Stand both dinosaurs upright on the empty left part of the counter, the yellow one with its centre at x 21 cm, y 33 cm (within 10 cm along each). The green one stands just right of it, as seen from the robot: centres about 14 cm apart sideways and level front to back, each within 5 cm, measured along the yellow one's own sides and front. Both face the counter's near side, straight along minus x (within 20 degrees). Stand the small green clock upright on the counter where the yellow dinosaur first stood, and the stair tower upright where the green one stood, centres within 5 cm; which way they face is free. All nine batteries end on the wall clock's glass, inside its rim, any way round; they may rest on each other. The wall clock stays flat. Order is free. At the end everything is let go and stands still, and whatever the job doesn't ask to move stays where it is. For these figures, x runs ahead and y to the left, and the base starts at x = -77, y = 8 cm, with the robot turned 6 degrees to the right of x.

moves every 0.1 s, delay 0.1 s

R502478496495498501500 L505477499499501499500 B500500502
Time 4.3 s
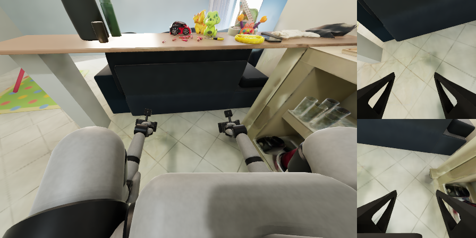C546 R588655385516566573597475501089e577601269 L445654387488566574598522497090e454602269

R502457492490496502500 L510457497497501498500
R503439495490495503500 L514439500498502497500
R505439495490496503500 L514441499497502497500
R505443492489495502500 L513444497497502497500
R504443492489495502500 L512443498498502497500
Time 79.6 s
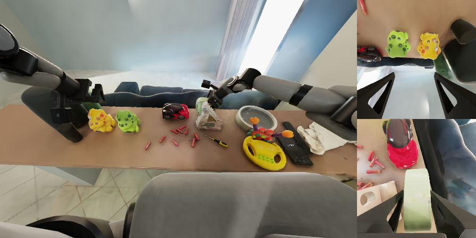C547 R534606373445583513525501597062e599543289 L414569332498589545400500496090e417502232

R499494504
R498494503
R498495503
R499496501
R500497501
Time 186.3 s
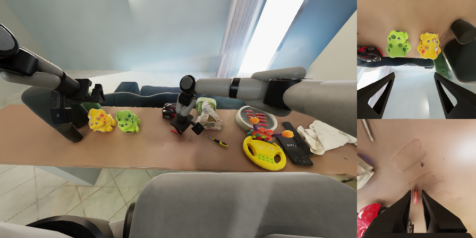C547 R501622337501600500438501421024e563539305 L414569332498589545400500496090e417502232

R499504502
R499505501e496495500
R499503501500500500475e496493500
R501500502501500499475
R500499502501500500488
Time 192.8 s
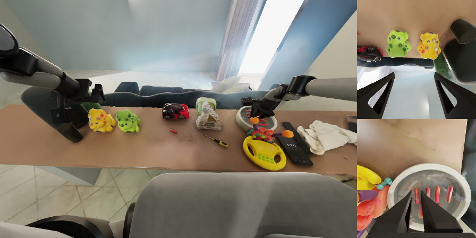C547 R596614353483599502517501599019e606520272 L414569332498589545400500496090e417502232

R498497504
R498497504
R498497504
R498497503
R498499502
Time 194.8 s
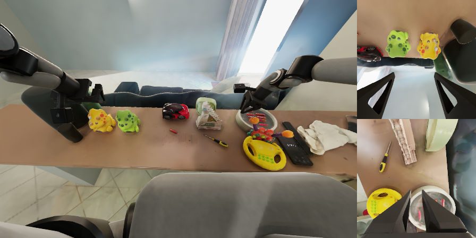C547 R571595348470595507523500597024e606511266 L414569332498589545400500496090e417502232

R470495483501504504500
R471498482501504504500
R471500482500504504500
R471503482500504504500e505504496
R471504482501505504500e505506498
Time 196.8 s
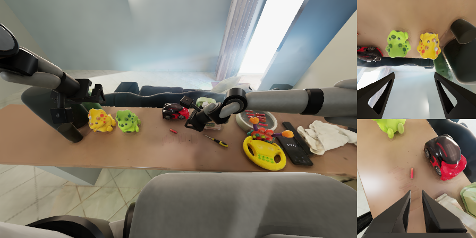C547 R504605334447579530548499588024e599533286 L414569332498589545400500496090e417502232

R477507503501502503500
R487504502
R489504501
R490505503500501501500
R491504502
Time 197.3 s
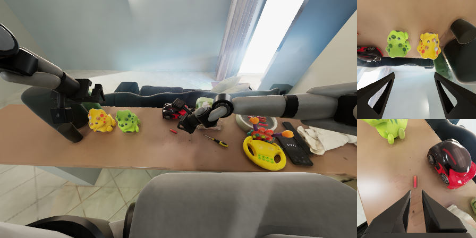C547 R496607336445577533550499587024e594539291 L414569332498589545400500496090e417502232

R493504500
R495505502e493498505
R495505502e493496505
R497506500
R497504502
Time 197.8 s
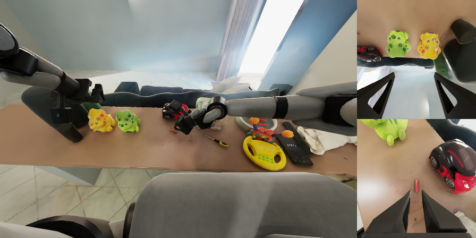C547 R493610336444576533550500586024e591541293 L414569332498589545400500496090e417502232

R499504501
R499505500
R499506500
R500505500
R500502500
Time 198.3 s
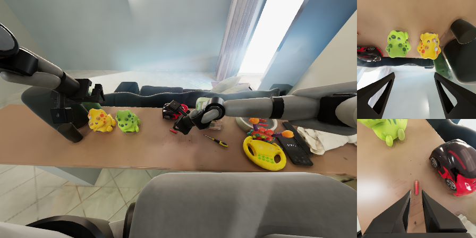C547 R493611337444576532550500586024e590542293 L414569332498589545400500496090e417502232

hold
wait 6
R499507501
R497515503
R497513501
R496510499
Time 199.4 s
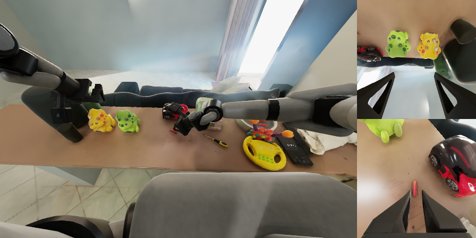C547 R493616338445577533551499586024e589544294 L414569332498589545400500496090e417502232

R495508500
R496508500
R496507498499499500500
R496506500
R496506499
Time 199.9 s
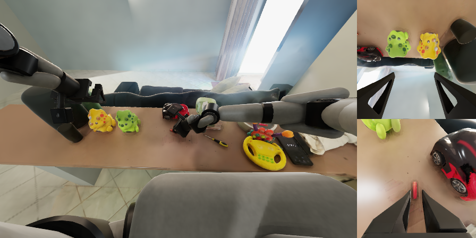C547 R491619339445577533550498586024e587546295 L414569332498589545400500496090e417502232

R497506499
R496506499
R497504499
R497504499
R497504499
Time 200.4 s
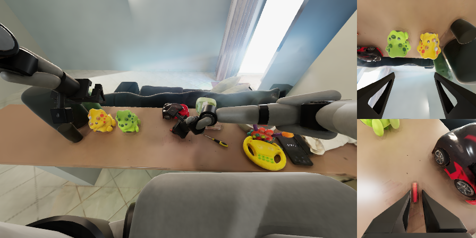C547 R490622339445577533550498586024e586548295 L414569332498589545400500496090e417502232

R498503499499500500475
R498501498499500500475
R500500498499500500487
R500501498499500500492
R500500498499500500492
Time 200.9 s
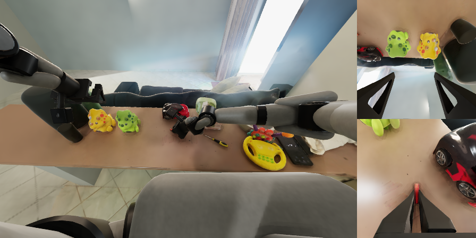C547 R489622339445577533550499586009e586548295 L414569332498589545400500496090e417502232

R501501498499500500492
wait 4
R503490498
R506480497499499501492
R518478494
R530481494501498500492
R537487494501498500492
R537490493501497500492
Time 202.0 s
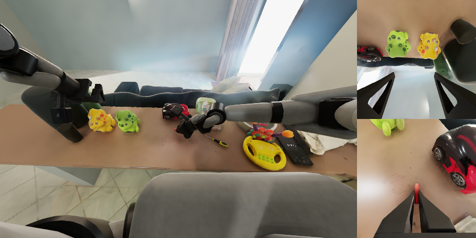C547 R498617334443577529547502588009e593541290 L414569332498589545400500496090e417502232

R537490494502497500492
R537488495502497500492
R537489496502497500492
R537488497502496500492
R537488498501496501492
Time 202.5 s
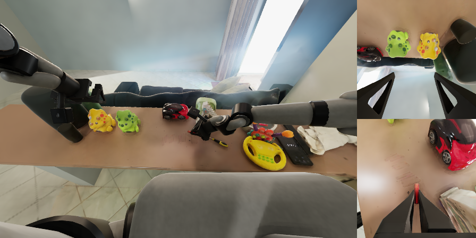C547 R516614330442577525541501591009e604531278 L414569332498589545400500496090e417502232

R537487500502497501492e517482469
R537486503502497500492e514483471
R536485504501497500492
R536485507501497500492
R536481512503497500492
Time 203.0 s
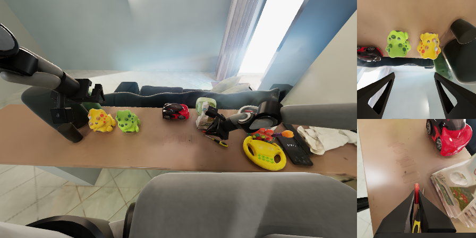C547 R533610328439576520535503594009e610523266 L414569332498589545400500496090e417502232

R536481516503497500492
R535481517502497499492
R533480519502497499492
R532479520502497500492
R532480521502497500492
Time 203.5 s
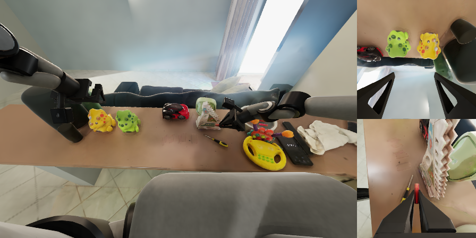C547 R548603335437576517530503595009e612518259 L414569332498589545400500496090e417502232

R532481520502497499492
R531482520502496499492
R531482520502496499492
R532484520502497499492
R531487518501497500492
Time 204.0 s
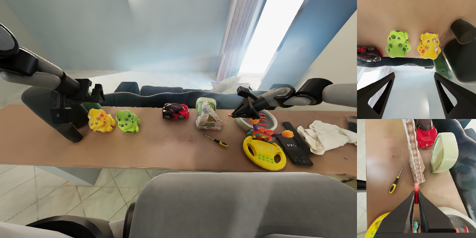C547 R564595345437577515525501597009e612516259 L414569332498589545400500496090e417502232

R532492515501496500492
R533497512501496499492
R532504507500496499492
R533506504500496500492
R531512500500496500492e505513503
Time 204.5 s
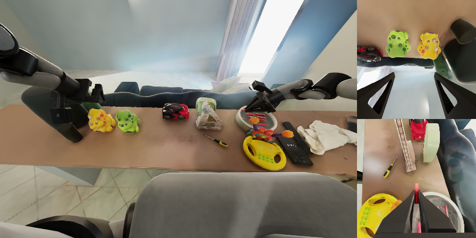C547 R582595350437577512520501598009e612519261 L415569332498589545400500496090e417502232

R530516497500497499492e505514503
R526520492
R528521491499499499492
R521517494
R516513497
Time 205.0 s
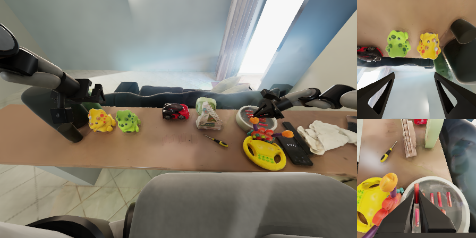C547 R595605348438577510517501599009e614525263 L415569332498589545400500496090e417502232

R507506499
R503507500
R502507501
R503506501
R501506501
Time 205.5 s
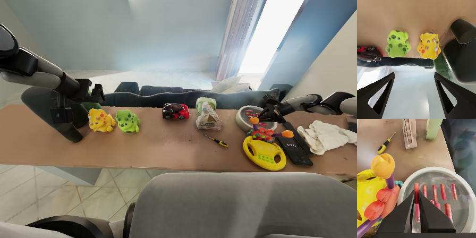C547 R598610346438578509517502599009e614528264 L415569332498589545400500496090e417502232

R499504503
R500503503
R500503504
R500503504
R499502504
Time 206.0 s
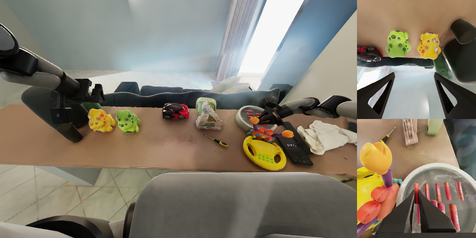C547 R598613346437578509516502599009e614530265 L415569332498589545400500496090e417502232

R499502503502499500514
R500501504502499500512
R500500504502500500510
R500498503
R499497503
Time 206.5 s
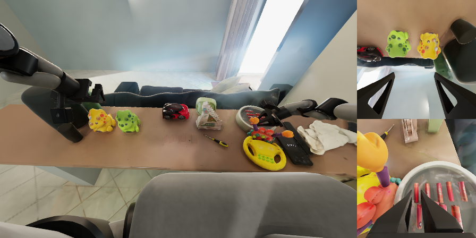C547 R598615346437577509516501599019e614531266 L415569332498589545400500496090e417502232

R499497503
R499497503
R499497503
R499497502
R500497502
R500498501
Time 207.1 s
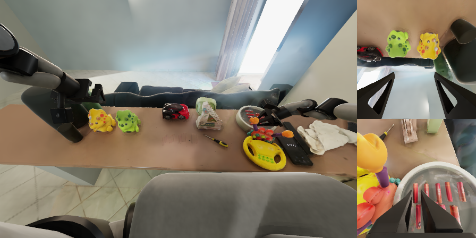C547 R598614347437577510516500599019e614530266 L415569332498589545400500496090e417502232

R500498501
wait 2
R500489501
R500480501
R507467505499497497540
R516458508498494494540
R525453514499495492540
R531454516499498491539
R528462512498502492527
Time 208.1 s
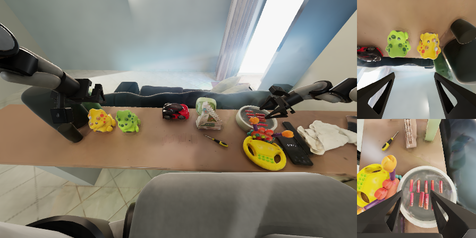C547 R606595352444583505508500600077e613525266 L415569332498589545400500496090e417502232

R525467510499505492513
R520479506499504495500
R514488505499503497500
R509495503498502498500
R506497501
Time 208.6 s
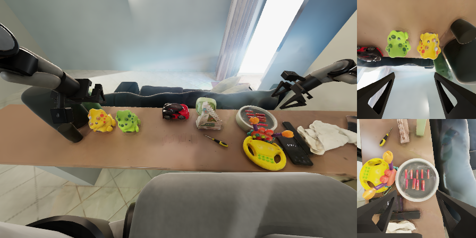C547 R614586356452587507513500599088e612522267 L415569332498589545400500496090e417502232

R507496501499502499500
R508495502
R508495502499503499500
R506496501
R503497500
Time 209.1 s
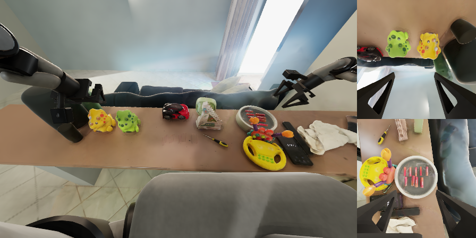C547 R617584357453588508515500599088e612522268 L415569332498589545400500496090e417502232

R501498500
R501498499
R502499499
R502499499
R502499499
hold
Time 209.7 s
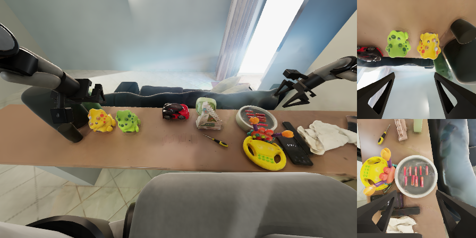C547 R617584357453588507516500599088e612522268 L415569332498589545400500496090e417502232

hold
hold
hold
hold
hold
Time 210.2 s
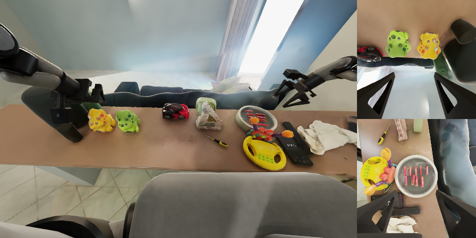C547 R617584357453588507516500599088e612522268 L415569332498589545400500496090e417502232

hold
hold
hold
hold
hold
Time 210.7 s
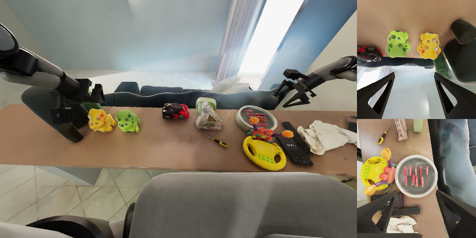C547 R617584357453588507516500599088e612522268 L415569332498589545400500496090e417502232

hold
hold
hold
hold
hold
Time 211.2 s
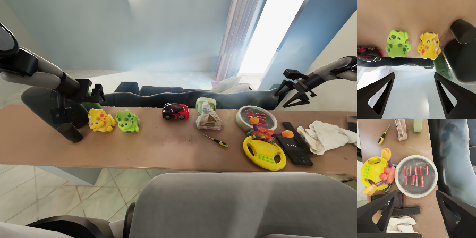C547 R617584357453588507516500599088e612522268 L415569332498589545400500496090e417502232

done
